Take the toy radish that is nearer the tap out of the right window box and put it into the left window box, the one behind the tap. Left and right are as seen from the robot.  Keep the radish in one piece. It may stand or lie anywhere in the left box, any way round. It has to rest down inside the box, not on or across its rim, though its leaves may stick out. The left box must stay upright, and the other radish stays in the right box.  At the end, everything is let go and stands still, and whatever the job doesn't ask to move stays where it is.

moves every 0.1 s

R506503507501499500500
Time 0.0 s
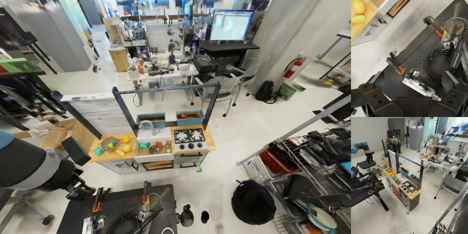C551 R425607263500600498580499440085

R511506515503497499500
R523512529505494499500
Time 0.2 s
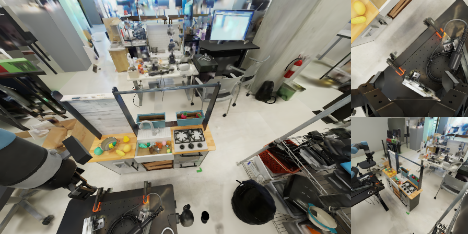C551 R426607265500600499581499441085

R532518541508492498500
R542525553510490497500
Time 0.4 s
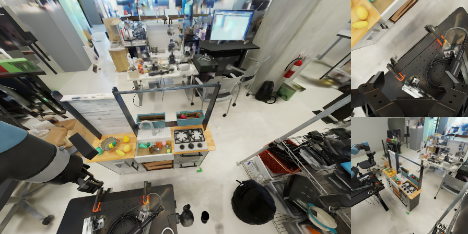C551 R429609269501600502583501444085

R549529562511488497500
R554532567512487497494
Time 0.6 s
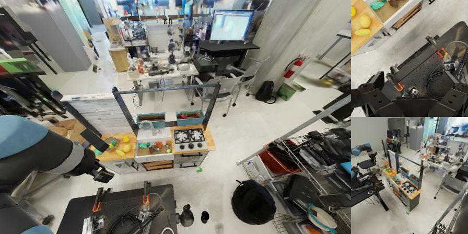C551 R435612277502600507585502448085

R556533570513487497494
R557534572513486497492
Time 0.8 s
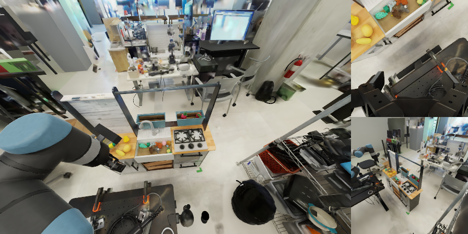C551 R441615286503599513588504453083

R558535573513486496490
R558535573513486496493
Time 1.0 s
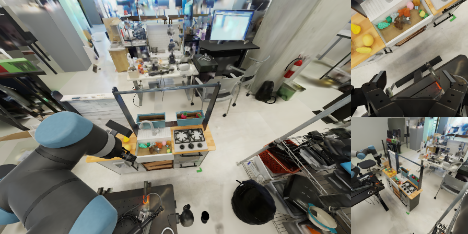C551 R448619295503598519591505458078

R558535573514486496500
R559534573514486496495
